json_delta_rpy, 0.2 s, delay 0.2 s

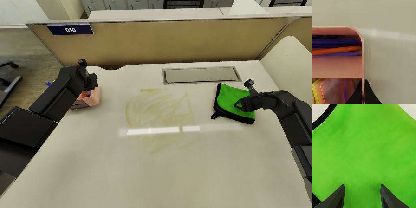R 526 -411 41, 40 16 -90, 37 -93 0, 46. L 600 356 84, 34 7 -94, 19 -98 0, 2. Base. Camera 217 24 581, 50 0 -87, 0 -100 0

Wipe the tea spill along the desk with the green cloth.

{"right": {"position": {"x": -0.9, "y": 0.6, "z": -3.0}, "rotation": {"roll": 0.1, "pitch": 0.2, "yaw": 0.0}, "grip": 0.01}, "left": {"position": {"x": -1.3, "y": 0.2, "z": 1.9}, "rotation": {"roll": -0.8, "pitch": 0.1, "yaw": 1.1}, "grip": 0.16}}
